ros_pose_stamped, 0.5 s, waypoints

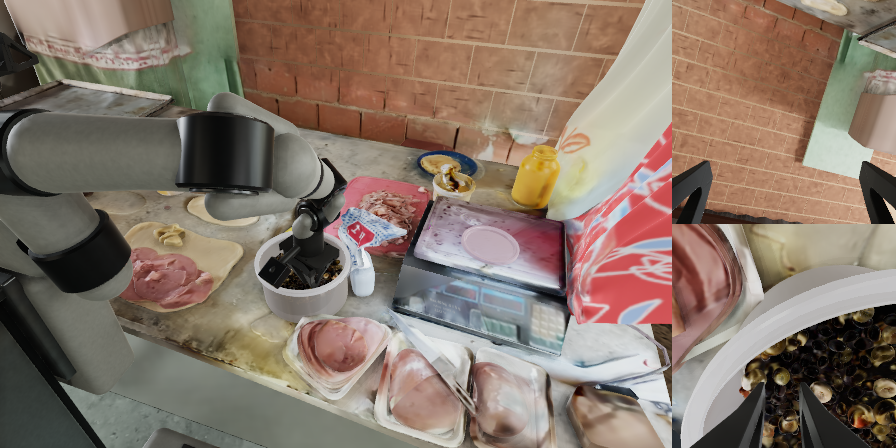R 252 -345 86, 1 0 -100, 36 93 1, 20. L 273 257 444, 94 5 -35, -16 94 -29, 89. Camera -285 -588 681, 75 26 -61, 33 -94 0
right_pose: {position: {x: 0.2520, y: -0.3455, z: 0.0856}, orientation: {x: 0.181, y: 0.984, z: 0.002, w: 0.003}}
right_gripper: {position: 0.0202}
left_pose: {position: {x: 0.2732, y: 0.2568, z: 0.4435}, orientation: {x: -0.151, y: 0.807, z: -0.075, w: 0.565}}
left_gripper: {position: 0.0889}

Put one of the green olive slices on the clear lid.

right_pose: {position: {x: 0.2523, y: -0.3463, z: 0.0683}, orientation: {x: 0.180, y: 0.984, z: 0.002, w: -0.001}}
right_gripper: {position: 0.0107}
